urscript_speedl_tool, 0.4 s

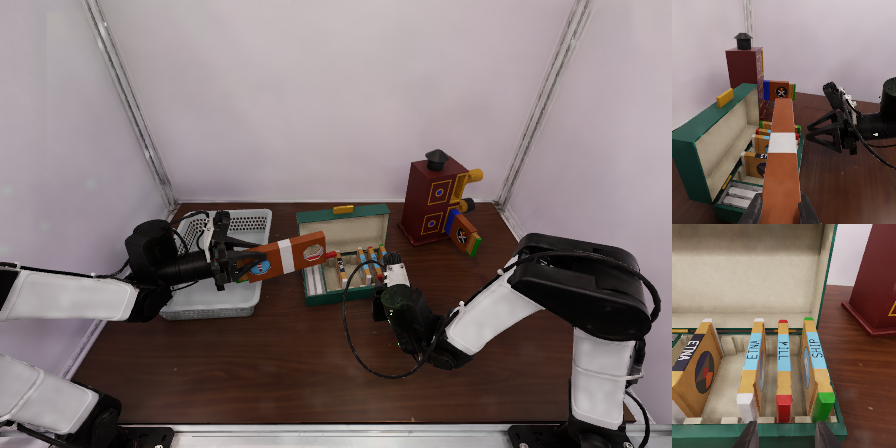R 116 583 492, -15 27 95, 99 -2 16, 32. L -157 455 462, 93 6 35, 35 -1 -94, 21. Camera 659, 0 63 77, 100 0 0

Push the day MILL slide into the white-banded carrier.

speedl(in_tool([-0.014, 0.004, 0.041, -0.01, 0.00, -0.01]), a=5) # right
rq_move(183) # right
speedl(in_tool([0.000, 0.000, 0.000, 0.00, 0.00, 0.00]), a=5) # left
rq_move(255) # left
